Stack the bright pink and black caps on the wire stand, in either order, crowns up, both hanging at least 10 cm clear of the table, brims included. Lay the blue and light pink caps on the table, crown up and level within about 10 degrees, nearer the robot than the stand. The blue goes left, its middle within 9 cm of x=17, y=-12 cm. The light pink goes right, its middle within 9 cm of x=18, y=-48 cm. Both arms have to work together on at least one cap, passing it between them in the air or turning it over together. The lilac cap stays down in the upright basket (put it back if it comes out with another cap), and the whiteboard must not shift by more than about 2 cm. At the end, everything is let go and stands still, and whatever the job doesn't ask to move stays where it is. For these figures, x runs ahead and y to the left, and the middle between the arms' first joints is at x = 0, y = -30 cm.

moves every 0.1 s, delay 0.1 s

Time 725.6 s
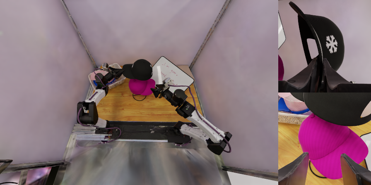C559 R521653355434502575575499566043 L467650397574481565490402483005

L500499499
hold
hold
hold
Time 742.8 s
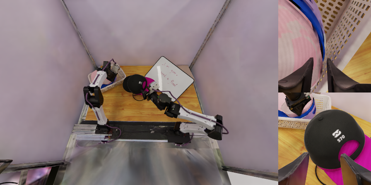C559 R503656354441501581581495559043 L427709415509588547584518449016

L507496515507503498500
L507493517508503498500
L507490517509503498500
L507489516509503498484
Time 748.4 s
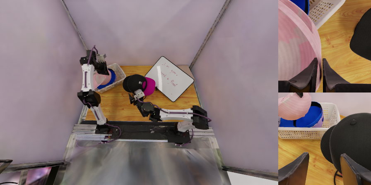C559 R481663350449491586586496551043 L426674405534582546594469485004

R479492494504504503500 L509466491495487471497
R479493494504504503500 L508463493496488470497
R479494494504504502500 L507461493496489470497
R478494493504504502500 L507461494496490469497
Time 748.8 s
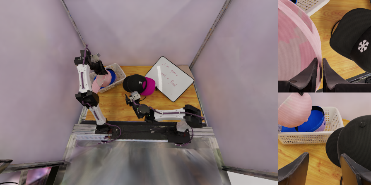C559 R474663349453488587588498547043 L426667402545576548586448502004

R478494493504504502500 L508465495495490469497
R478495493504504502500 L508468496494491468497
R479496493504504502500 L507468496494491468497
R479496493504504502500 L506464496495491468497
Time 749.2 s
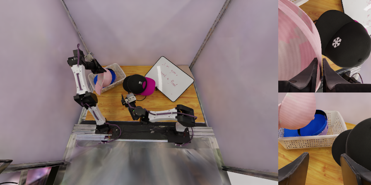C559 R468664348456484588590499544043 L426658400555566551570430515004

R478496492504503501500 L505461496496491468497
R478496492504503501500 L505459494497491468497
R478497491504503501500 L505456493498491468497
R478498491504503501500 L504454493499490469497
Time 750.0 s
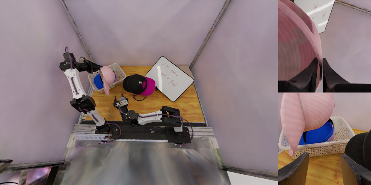C559 R455665346463477590592503539043 L425642396567544560522411540004

R488499493502502498500 L500474500500497483497
R489500493502501497500 L500476499501499486497
R490500494502501497500 L500476499502500488497
R488500494502501497500 L499477498502499488497
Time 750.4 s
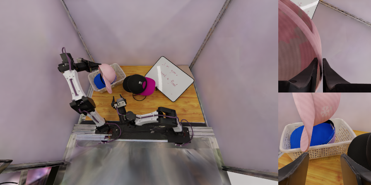C559 R453665345466475590593504536043 L425637397568537564507411545004

R487502493502500497500 L499477497502499488497
R487503492502500496500 L500477496503499488497
R488502492502500496500 L500476496503500488497
R489501493501500496500 L500480497504501491497
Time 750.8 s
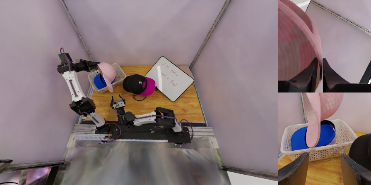C559 R451665345467473591593505535043 L424634396567534566497412548004

R491501493501500496500 L500483498504502493497
R493501494501499496500 L501488499504503495497
R493502494501499495500 L502490498504504496497
R492503493501499495500 L502490498504504496497
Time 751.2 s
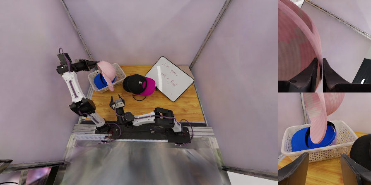C559 R450665345468473591594505535043 L423632397567532567493413548004

R492503494501499495500 L502490497504504497497
R493503494501499495500 L501492498504503497497
R495504497501499496500 L501494498503503498497
R497503499500500496500 L501496499502502499497
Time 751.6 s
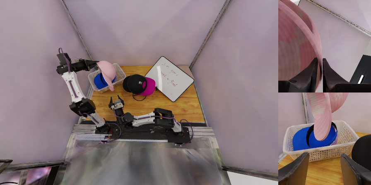C559 R449665343467473590593503535043 L424630396569528567492412546004

R498502500
hold
hold
hold
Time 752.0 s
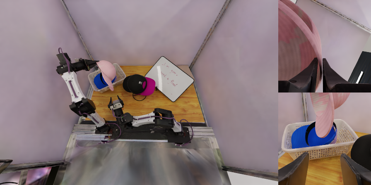C559 R449666343466474590594500535043 L424629396570527566491411545004

hold
hold
hold
L499501501
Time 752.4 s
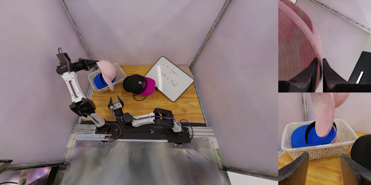C559 R449666343466474590594500535043 L424629396570526566491411545004

L499502502
L499503502
L499504502
L499505502
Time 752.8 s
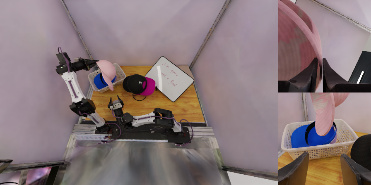C559 R449666343466474590594500535043 L424628395570526566492411544004

L499504501
L499503501
L499502501
L499502501
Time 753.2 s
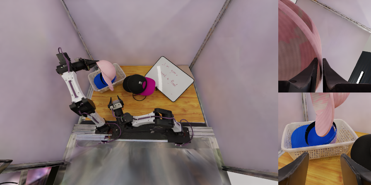C559 R449666343466474590594500535043 L424629396570527566492411545004

L499502501
hold
hold
R506483506499497497500
R513467511497495494500
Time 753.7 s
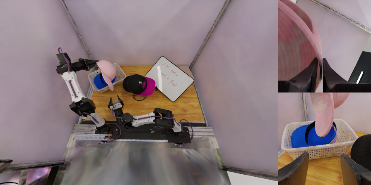C559 R448666343466474590594500535043 L424629396571527566492411545004

R508464522497495494500
R504464528498495498500
R496479531499497499500
R489496527499497497500
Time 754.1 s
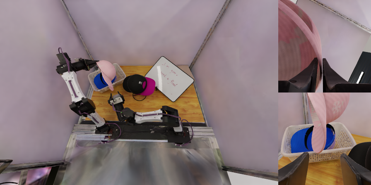C559 R451656348463477590593499537043 L424629396570527566492411545004

R487501520500496496500
R487503517500497497500
R490504513500497497500
R492503513
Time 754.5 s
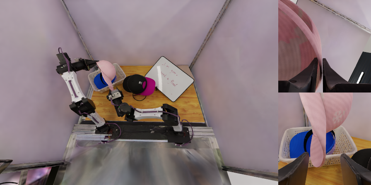C559 R448654353462478590592497539043 L424629396570527566492411545004

R494501512
R494499513
R495499514
R495500514
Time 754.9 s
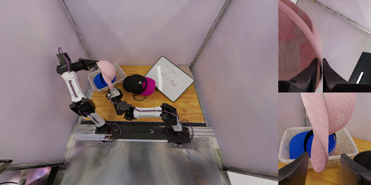C559 R447654355461479590592496539043 L424629396570527566492411545004

R495500513
R496500510500499500460
R497501508500499500460
R499501506500499500472
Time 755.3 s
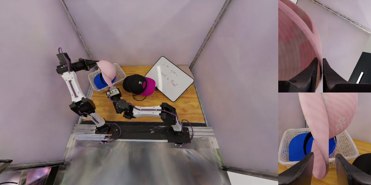C559 R446654358461479590592496539018 L424629396570527566492411545004

R497500504 L502499499
R497500504 L502499499
R497501504 L502498499
R497500503 L502498499
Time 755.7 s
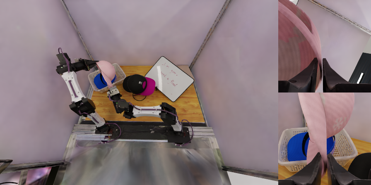C559 R446654358462479590592496538006 L423630396570527566492411546004

R497499503 L502497499
R498499503 L502497499
R498499502 L502497498
L503497498
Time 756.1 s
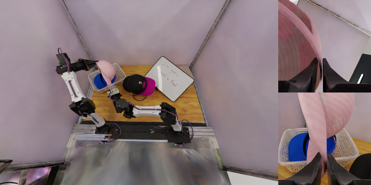C559 R446654359461479590592496539006 L423630396569528567491411545004

L503498498
L503498498
L503498498
L503498498
L503498498
L503498498
L503498498
L503498498
L503498497500501499527
L502498497500501499526
L492495487501496500523
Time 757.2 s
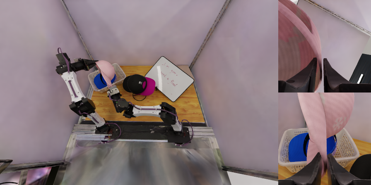C559 R445654359459479589591495541006 L423630396569527567491411545017

R505499498 L479493479501490502500
R507497498499503503496 L474493477501488503500
R507497498499503503496 L471498477503489510511
R508497499499503503496 L472509481504492516511
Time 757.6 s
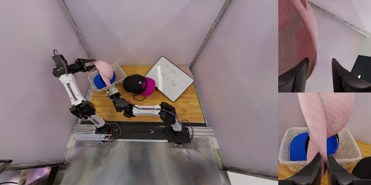C559 R444655360457479588590494543006 L420626390566526571489411544031

R521490499500505498496 L477517488504497519519
R532483498501505493496 L481520493505499520511
R543475496502505489496 L484523499504501521508
R538471496502504491496 L484524504501499516500
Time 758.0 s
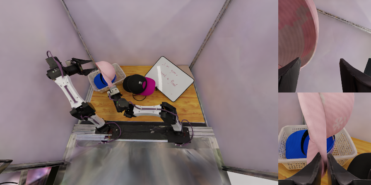C559 R447656360460481590591491540006 L417626384562529573500407537051

R540468496503504490496 L482525506501499517511
R539475496503504486496 L482525505501499518511
R543483497503504480496 L481525504502500520508
R533489498502504482496 L482522505501499516500
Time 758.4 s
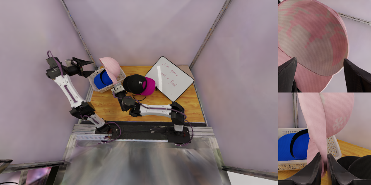C559 R458645358461481590592486536006 L417629383561534572513406533062

R535486498503504483496 L482524506500499517510
R536486497503504482496 L482525506500499518510
R542486497503504479496 L481526507501500520507
R535488497502504483496 L482523507500499516500
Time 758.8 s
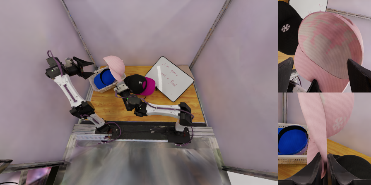C559 R468640357462484591591475534006 L415632383558538572526408529072

R537485497502504483496 L482524510500499517500
R538487498502504481496 L483525512500500518500
R542488498502505478496 L484527515501501521500
R535491499502504482496 L485523514500500517500
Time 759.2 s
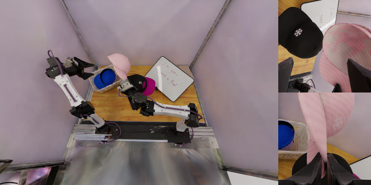C559 R478633356462487592588464531006 L414636383555543572537411525072

R538491499502505482496 L485524516500500518500
R539493500502505481496 L483525519501500520500
R544494499502506478496 L483527523501501522500
R536496500501505482496 L482523521501500519500
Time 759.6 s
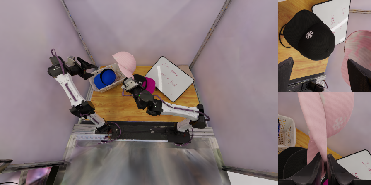C559 R488628355464489593584454527006 L415640385552549570548415523072

R540501499500505482496 L481523523502500519500
R541508499499506481496 L480523523503500521500
R547512498499507479496 L482524525503501523500
R538510498499506483496 L482522523502500519500
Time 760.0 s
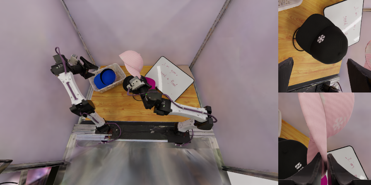C559 R499625354466493594580445524006 L414644388549554568559422519072

R539513498498506484496 L480524524502500519500
R540517498498506484496 L479524525503500521500
R545523498497507482496 L480525527503501523500
R536519499497506484496 L481523524502500519500
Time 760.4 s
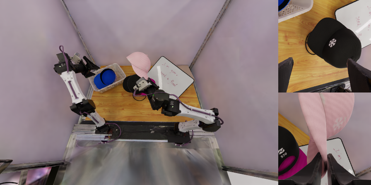C559 R511626352470497595575438522006 L414647391544558568570430515072

R538516499497507485496 L479525524501499519500
R539518498497507484496 L478526525502499520500
R545523497497508483496 L480528527502500522500
R537519498497507485496 L481525524501499518500
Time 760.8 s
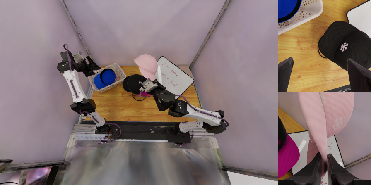C559 R522628351474501597570432520006 L414650394539562568579439510072

R539518498497507485496 L480524524502499519500
R539519498497507484496 L478525526502499520500
R545523497496508483496 L479528528502500523500
R537519498497507485496 L480523524502499519500
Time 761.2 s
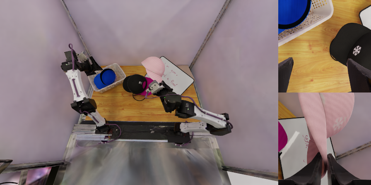C559 R533631350479505598566427518006 L414654398534566567586450506072

R539519497497508485496 L479523525503500519500
R539521497496508484496 L478524527503500520500
R545524497496508482496 L479525529503501522500
R536519498497507485496 L481521526502500519500
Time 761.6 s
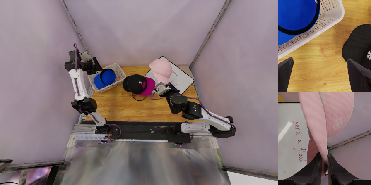C559 R544634349484509598561422517006 L413658401528568567592461501072

R537519497497507485496 L480522527502501519500
R537520497496507483496 L479523528502501519500
R544523497495508481496 L480524531503503521500
R533520498495506482496 L482521527502502517500
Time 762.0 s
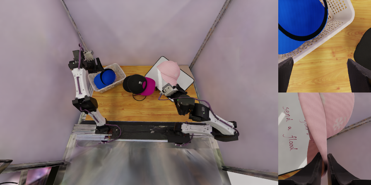C559 R557636347491511599558420514006 L413662405524570567596473495072

R529525496494504480496 L481522529502503519500
R526531494493502478496 L481523530503504520500
R526536494492502477496 L482521531503504521500
R516542492490499476496 L483521534504506522500
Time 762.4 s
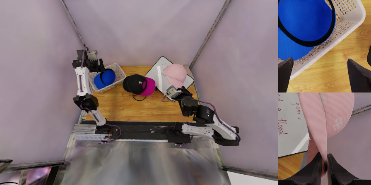C559 R567642345497515599549414514006 L413666410520572566598484487072

R503545491489497475496 L481522535504506523500
R494544492489495476496 L480520534504505522500
R491547491490495477496 L480513527504502517500
R493547491491498478496 L481506521505499513500
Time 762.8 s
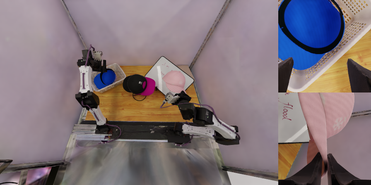C559 R567652343494525597533409525006 L413672416517575564597498477072

R494544492492499479496 L481500517505497510500
R493545492493499479496 L483499515505496508500
R496542492494500480496 L484500514504496507500
R497539492495499481496 L484500514504496507500
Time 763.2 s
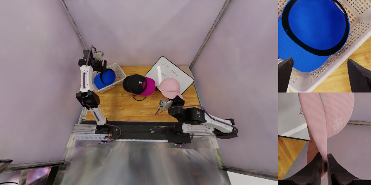C559 R562665340492536593516408537006 L412673417515575565597502476072

R501526495497501485496 L486500512503496506500
R502522496498501486496 L489501509502497504500
R502519496499500488496 L493501506501498503500
R501520496498499487496 L496499502
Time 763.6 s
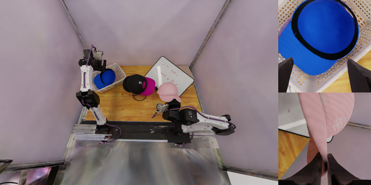C559 R560673338494542591507410542006 L409673420509574567597508478072

R501519496498498487496 L498499500
R503515497499499488496
R503513498500499488496
R503512498500499488496
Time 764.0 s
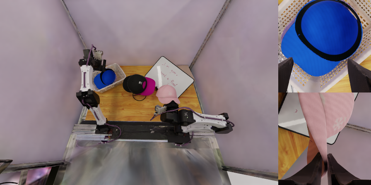C559 R558678337493545589501411546006 L408673421508573568597509479072

R504512499500499488496
R504511499500499489496
R505509499501499490496
R505506500502500491496
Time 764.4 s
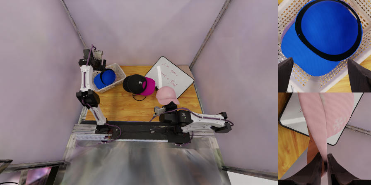C559 R557681337494548588497412548006 L408673421508573568597509479072

R505504500502500491496
R506503501502500491496
R506502501502500492496
R506501501503500492496
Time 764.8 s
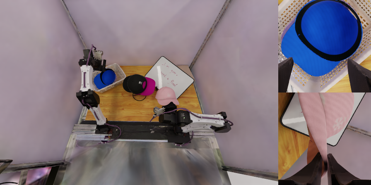C559 R557682336494548587496413548006 L408673421508573568597509479072

R506501501503500492496
R505499501503500494496
R505497502503501496496
R504495502503501499496
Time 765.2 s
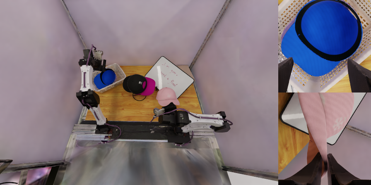C559 R557683336496549587490413548006 L408673421508573568597509479072

R502496502
R501497501
hold
hold
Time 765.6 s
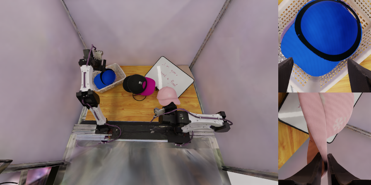C559 R558682337497547588489412546006 L408673421508573568597509479072

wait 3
R493505500 L510512499496500499500
R486509500498500500496 L519524499493500498500
R483511500 L523529499492500498500
R478514500 L529536500490500498488
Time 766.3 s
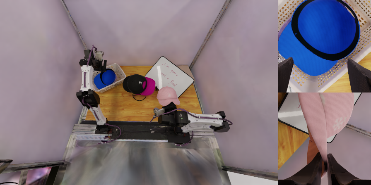C559 R557683337498547588489412546006 L411676420510575565597507477072

R476516500497500503496 L528537502490499499488
R478515499496500503496 L522535504491498500492
R476516499496500504496 L523540504490498500492
R476517499495499504496 L523542504489497500493
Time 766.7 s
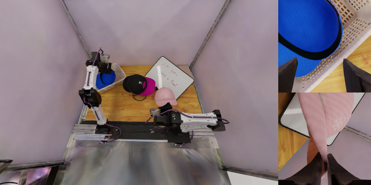C559 R551686337500547588486413547006 L420684419514581557596503473059

R477517498495499504496 L521537504490497500494
R476519498494499504496 L523539505490497500492
R476520498494499503496 L524540504490497500493
R477519498494499503496 L522537502490497500495
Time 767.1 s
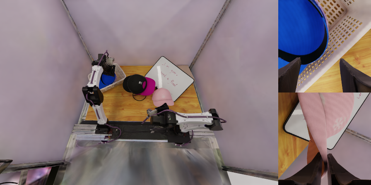C559 R546689337500548588486413547006 L428694419515586549596498473048

R483523491490500504514 L515528502493497501500
R490527484487500504507 L506518502496497501500
R494531478484500504515 L500516505498497502500
R496535474482499503507 L499519508499497502500
